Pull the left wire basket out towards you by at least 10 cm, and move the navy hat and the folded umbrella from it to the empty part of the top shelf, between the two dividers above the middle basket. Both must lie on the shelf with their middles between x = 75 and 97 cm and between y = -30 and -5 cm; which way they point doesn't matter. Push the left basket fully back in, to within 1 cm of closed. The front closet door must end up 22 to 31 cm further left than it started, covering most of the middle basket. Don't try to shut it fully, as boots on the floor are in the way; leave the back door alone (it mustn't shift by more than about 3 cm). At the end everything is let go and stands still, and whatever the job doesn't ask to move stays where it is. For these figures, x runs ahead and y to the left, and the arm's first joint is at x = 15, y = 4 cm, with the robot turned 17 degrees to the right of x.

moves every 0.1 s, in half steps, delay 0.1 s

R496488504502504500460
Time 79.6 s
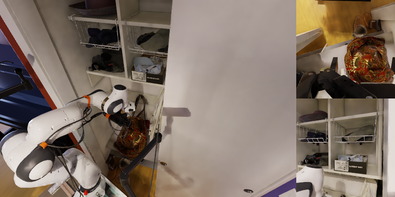C541 R455708408492600497417494555087e394619312

R494476508506506498460
R485444515514514497460
R477414525520520495469
R466374536530530494479
R456346540536536492488
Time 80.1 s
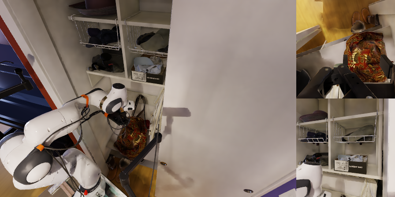C541 R455704409492600502419493558056e393620310

R448326539540540492500
R444316539542542492500
R444316539542544492500
R446318539542546494500
R446320539540548498500
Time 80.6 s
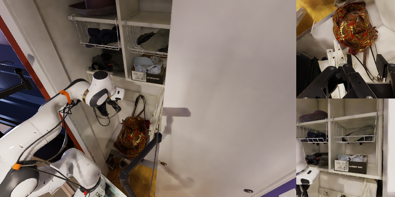C541 R446672420503595530436478573044e383628299

R448322543540548502500
R447324547542548508500
R445326549541548512500
R443326553543548516500
R441324555543548520500
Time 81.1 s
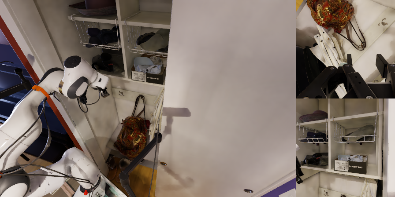C541 R434639428512584552459456580044e375633297

R439324555543546524500
R441324557543546524500
R446332563541542524500
R454338572537540524500
R465352584533534524500
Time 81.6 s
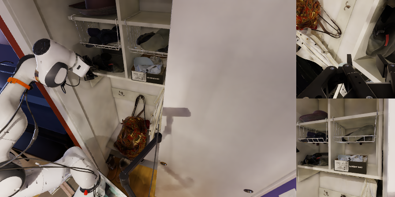C541 R422609436519570569489432572044e370633302

R475362597529530524500
R488376606525524521500
R496386612521518519500
R500400604517514517500
R501410592515510515500
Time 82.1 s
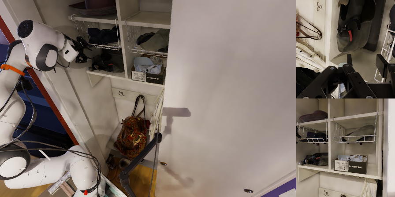C541 R417588451525560576508421560044e371628315

R502426572511508513500
R501440554509506511500
R500456534506504506500
R501470520
R501478510
